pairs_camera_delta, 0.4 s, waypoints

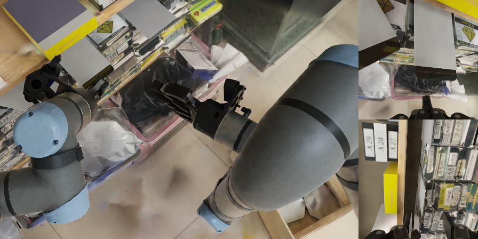R -47 -67 904, -84 -46 30, 12 38 92, 44. L -187 -52 892, 7 -23 97, 64 -73 -22, 0. Camera 1556, 0 -39 -92

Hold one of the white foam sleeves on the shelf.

R: position x=-82 y=-29 z=+37 rotation rx=-0.3 ry=-6.0 rz=+3.7 grip=-1 | L: position x=+1 y=-3 z=+2 rotation rx=+0.2 ry=+0.0 rz=-0.1 grip=+1
